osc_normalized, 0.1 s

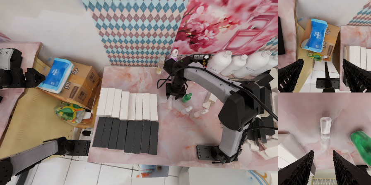R 292 -174 57, -28 3 -96, -10 -100 0, 46. L 274 445 314, 49 1 -87, 1 -100 0, 94. Camera 67 -3 705, 36 3 -93, 3 -100 -2

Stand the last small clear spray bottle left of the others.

[-0.001, -0.002, -0.003, -0.002, 0.004, 0.001, 0.02, 0.000, 0.000, 0.000, 0.000, 0.000, 0.000, -1.00]
